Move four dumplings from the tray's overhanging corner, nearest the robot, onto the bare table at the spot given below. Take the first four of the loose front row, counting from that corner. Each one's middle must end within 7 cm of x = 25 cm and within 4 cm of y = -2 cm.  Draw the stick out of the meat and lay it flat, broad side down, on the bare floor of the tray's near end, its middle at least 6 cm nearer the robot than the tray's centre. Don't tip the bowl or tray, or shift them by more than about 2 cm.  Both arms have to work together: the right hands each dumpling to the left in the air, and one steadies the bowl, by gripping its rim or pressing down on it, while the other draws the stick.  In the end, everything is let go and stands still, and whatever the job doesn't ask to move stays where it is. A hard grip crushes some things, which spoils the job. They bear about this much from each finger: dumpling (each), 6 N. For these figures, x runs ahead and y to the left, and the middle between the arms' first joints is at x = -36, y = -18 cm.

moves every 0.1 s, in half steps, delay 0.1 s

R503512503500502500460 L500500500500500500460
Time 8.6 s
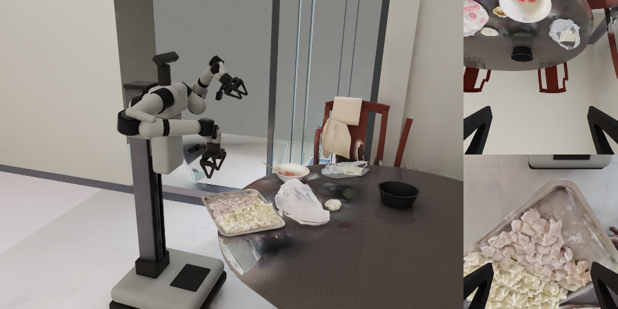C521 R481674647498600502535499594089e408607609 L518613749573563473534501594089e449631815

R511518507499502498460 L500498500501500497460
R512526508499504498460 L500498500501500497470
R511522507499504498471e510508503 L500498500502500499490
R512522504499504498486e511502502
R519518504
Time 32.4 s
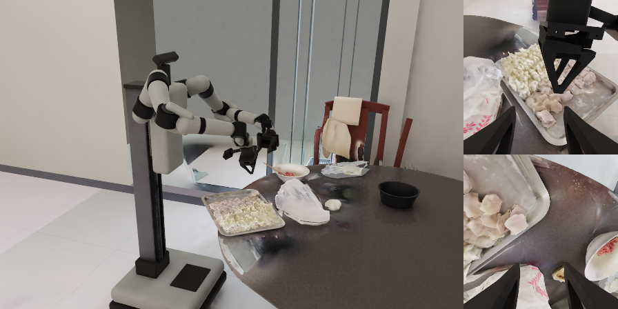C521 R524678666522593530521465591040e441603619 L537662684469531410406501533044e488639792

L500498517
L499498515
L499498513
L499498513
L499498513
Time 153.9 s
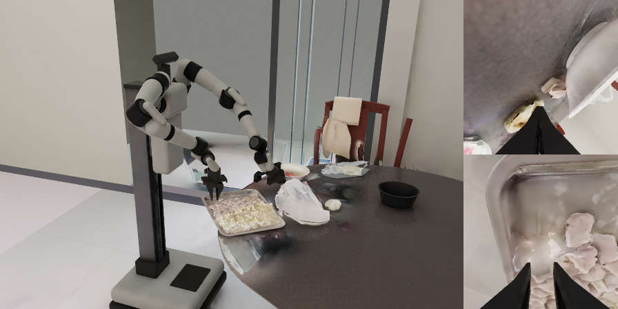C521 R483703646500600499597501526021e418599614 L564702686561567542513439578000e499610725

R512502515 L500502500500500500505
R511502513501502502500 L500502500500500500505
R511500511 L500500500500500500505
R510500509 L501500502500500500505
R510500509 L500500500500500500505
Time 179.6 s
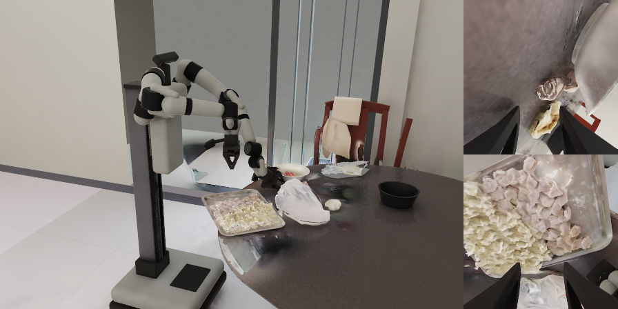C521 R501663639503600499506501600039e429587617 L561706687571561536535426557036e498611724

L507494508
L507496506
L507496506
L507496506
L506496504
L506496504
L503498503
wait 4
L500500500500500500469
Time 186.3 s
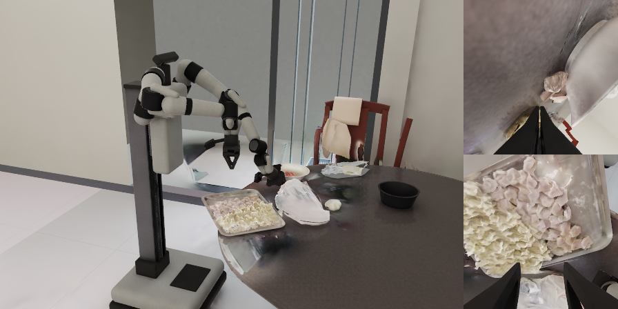C521 R501663639503600499506501600039e429587617 L565704688563565542517435574001e499611724

L494492489492492501505
L496490489492492501505
L496490491492492501505
L497496493494496500505
L498500494496498501505
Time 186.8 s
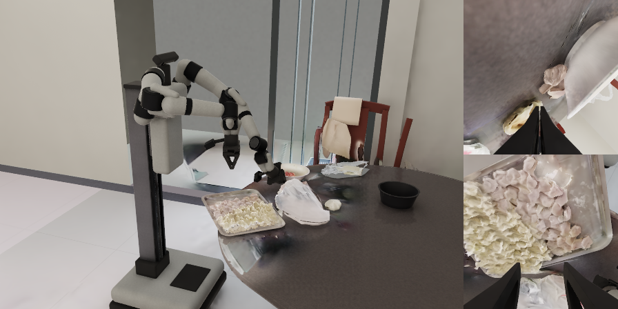C521 R501663639503600499506501600039e429587617 L565702687561567543513438577001e499610725

L496502495498498501505
L495502493498498501505
L493502494498500501505
L496500495498500501505
L497502497498500501505
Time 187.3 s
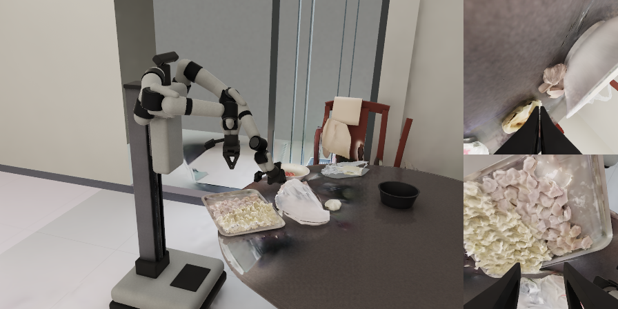C521 R501663639503600499506501600039e429587617 L565702687561567543513439578001e499610725

L499502496498500501505
L499500498500500500505
R500500500500500500486 L496488501500500500531
R500500500500500500486 L495478504500500500531
R500500500500500500494 L498468505500500500518
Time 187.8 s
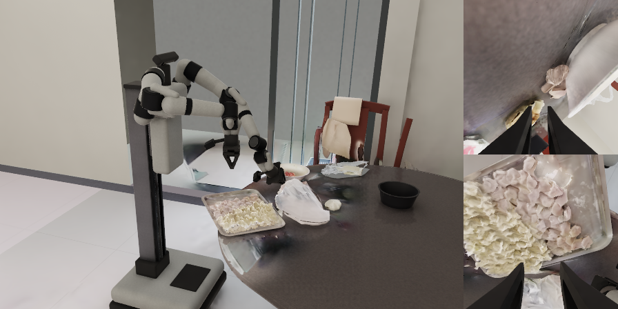C521 R501663639503600499506501600024e429587617 L563700685560568541514440579029e500608726

L502466512
L505476513
L502476510497500499500
L497474510496500500500
L500468511494500500500
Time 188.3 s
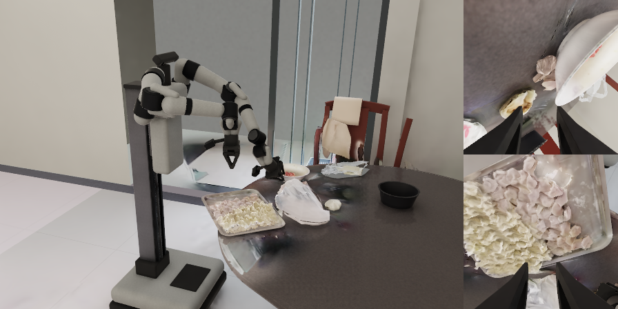C521 R501663639503600499506501600025e429587617 L562694686560570540515442580031e501603730

L503466514494500500500
L503468514494500500500
L502470510492500501500
L499474509494502500500
R504500505 L501474513492502501500
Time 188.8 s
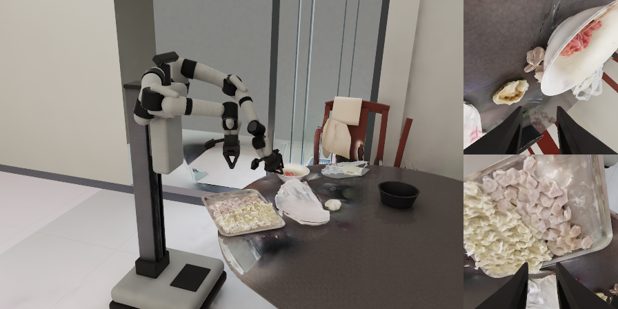C521 R501663639503600499506501600025e430587617 L561686688559572535516447583031e502595737

R507502512 L501474515490502502500
R508502516 L504470516488500502500
R506502517 L505470518488500502500
R507502512 L502470516488500502500
R507500512 L501470515490500502500
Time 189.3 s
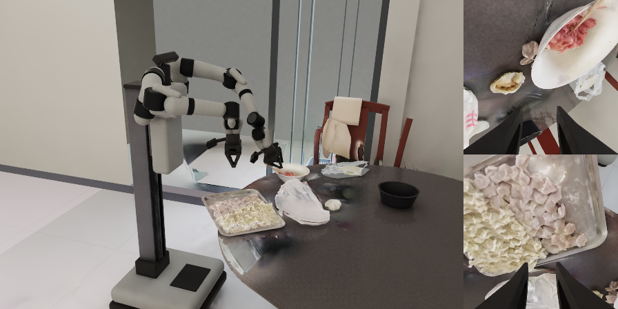C521 R503663643503600500506500600025e432587618 L560680691557577527518456588031e502589744

R504502511 L502474512490502502500
R508502516 L504478516490502502500
R512502521 L505480524490500502500
R513502527 L508478527488500502500
R513502527 L507478525488502502500
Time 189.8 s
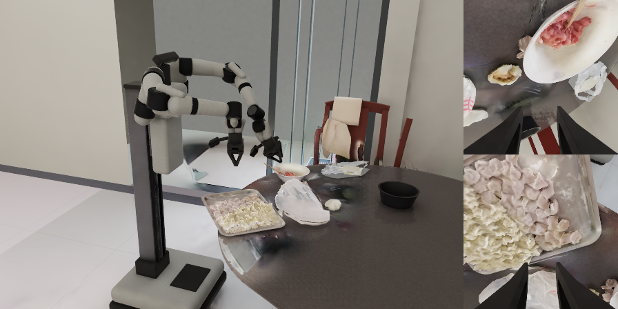C521 R506663648503600500506500600025e435587619 L560675694556581519521465591031e501583752

R514502525 L508480527488502502500
R513502523 L506480526491502504500
R511502524 L506482526493500503500
R511504524 L506486526491502504500
R513502523 L506492526489502504500
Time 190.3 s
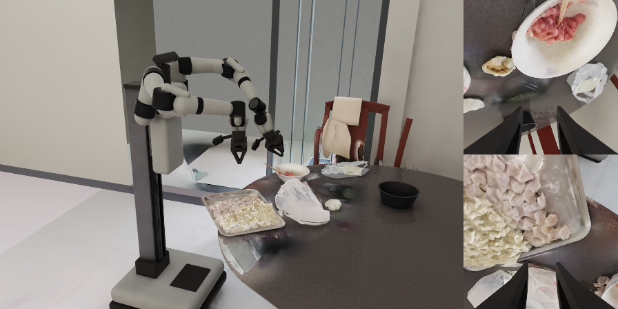C521 R510664654503600500506500600025e439588621 L562671699554584510522475594031e499579760

R512502525 L510494531490502502500
R512502525 L510494531492502501500
R512504525 L508494531493502503500
R513504523 L510492531493502503500
R514502525 L510492531492504501500
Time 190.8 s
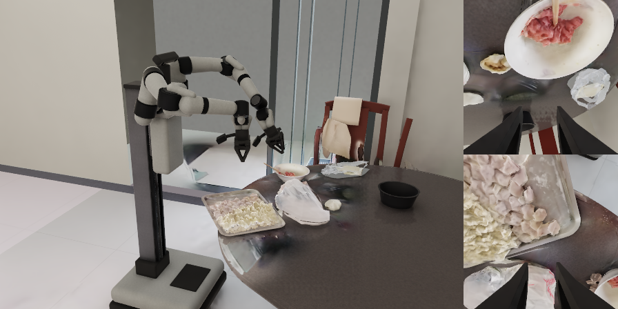C521 R514664661503600500506500600025e444588623 L563669705551586502523484596031e497578766

R509502518 L506494521494504500500
R507502519 L505496524494502502500
R510504520 L507498525493504503500
R512502525 L510498531491502504500
R513502527 L510500532491502504500
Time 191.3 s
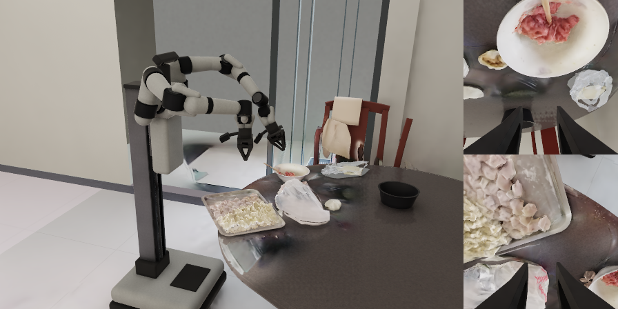C521 R517664666503600500506500600025e448589626 L565668710549587493526493596031e495577772

R512502525 L510500532493502503500
R511504524 L513500534492502501500
R511504524 L513502534491502504500
R509502518 L509502529494500502500
R509502518 L509508529494500502500
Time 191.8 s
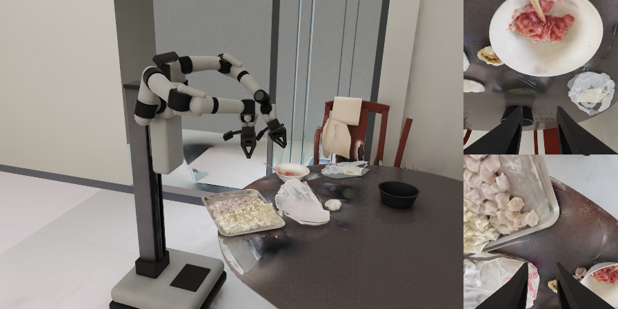C521 R520664672503600500506500600025e453590629 L567667716547587486527501596031e493577776

R512502521 L510510526493502503500
R512502525 L513514534493500503500
R513502527 L515512533491500504500
R514502525 L513510529491502504500
R514502525 L512510532493502503500
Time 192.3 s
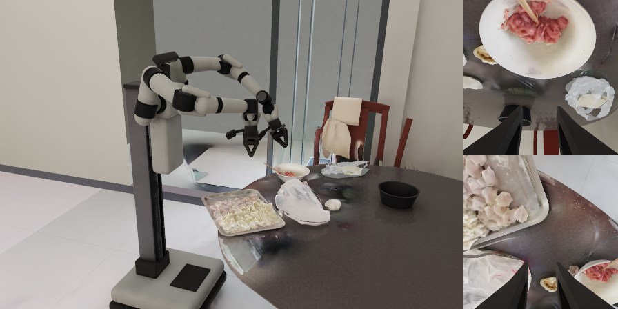C521 R524665678503600500506500600025e457591632 L570669721545587477528511595031e493579779

R513502527e517516511 L512512532493502503500
R510502522e511516507 L509510524493500503500
R510502522 L509514522493500503500
R512502521 L510518520493502503500
R514500527 L512524525493502503500
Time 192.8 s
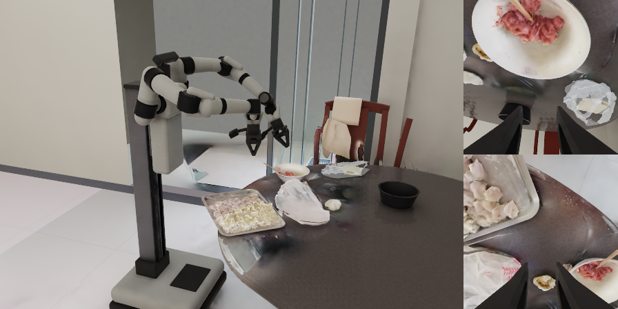C521 R527665683503600499506501600025e461594635 L572672725543585469529519594031e493581781

R515498528 L509526524493502503500
R515500528 L509524522491502505500
R515500528 L510522522491502504500
R515500528 L510524522493502503500
R510500522 L506522515495502504500
